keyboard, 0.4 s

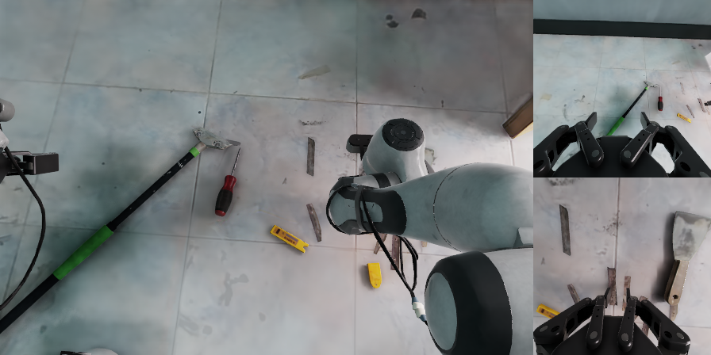R 228 1051 348, 1 100 0, 100 -1 -5, 36. L -386 700 305, 5 88 47, 100 -3 -5, 89. Camera 1090, 0 93 36, 100 0 0

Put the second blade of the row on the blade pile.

R> d11 f15 s7 e1 x1
